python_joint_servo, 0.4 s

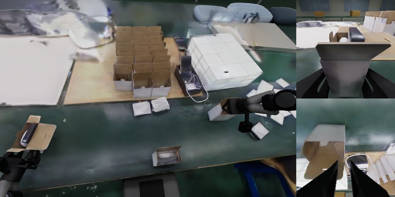R joints -78 56 -91 -79 -69 -36 -15, 464 -323 165, 34 -1 -94, 2 100 0, 25. L joints 17 73 -10 -71 80 -42 -41, 394 557 89, 98 -17 -11, -17 -99 1, 51. Camera 246 141 694, 48 -14 -87, -11 -99 10
right.servo_j([-1.362, 0.978, -1.589, -1.380, -1.209, -0.636, -0.255])
right.gripper.move(0.025)
left.servo_j([0.303, 1.267, -0.167, -1.234, 1.404, -0.729, -0.722])
left.gripper.move(0.051)

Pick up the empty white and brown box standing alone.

right.servo_j([-1.362, 0.978, -1.589, -1.380, -1.209, -0.637, -0.256])
right.gripper.move(0.026)
left.servo_j([0.167, 1.017, -0.110, -0.957, 1.252, -0.683, -0.875])
left.gripper.move(0.048)
